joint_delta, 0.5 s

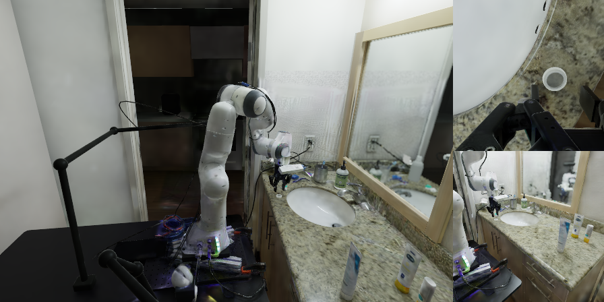R joints 3 10 31 -138 -8 147 -61, 408 285 46, 0 0 -100, -98 -18 0, 49. Camera -60 -880 704, 13 94 -33, 99 -13 0

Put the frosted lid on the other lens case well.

R506531487497466528521501
